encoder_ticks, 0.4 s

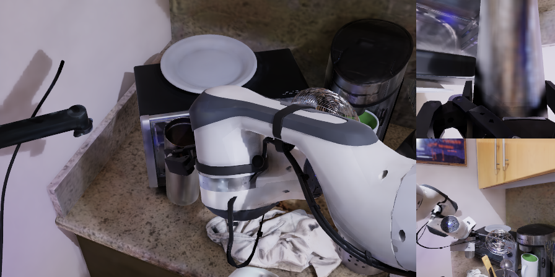R joints 83 -57 -62 -170 54 188 -109, 386 238 233, 37 78 -50, -90 43 0, 78. Camera -200 -76 915, 64 29 -71, 40 -91 -1
2997,1402,1341,116,2666,4184,809,78

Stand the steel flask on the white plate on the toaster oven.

2532,1468,1813,160,2586,3822,1137,37
